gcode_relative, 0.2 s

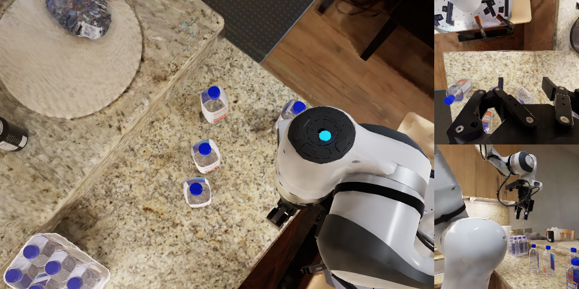R 335 130 358, -15 8 -99, 15 99 6, 67. Camera 425 246 1150, 11 -17 -98, -85 -53 0

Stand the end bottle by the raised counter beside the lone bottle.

G91 G1 X24.2 Y-13.5 Z-12.6 A-0.4 B-0.6 C-1.9 S60.0
